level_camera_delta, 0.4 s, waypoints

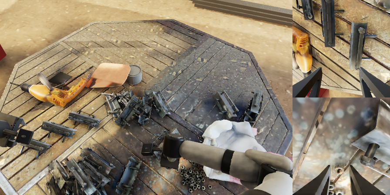R 92 865 378, 0 100 0, 19 0 98, 27. L -452 707 430, 14 89 44, -26 46 -85, 53. Camera 879, 0 77 64, 100 0 0

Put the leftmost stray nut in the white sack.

R501500499500500500501 L499500498499499500501
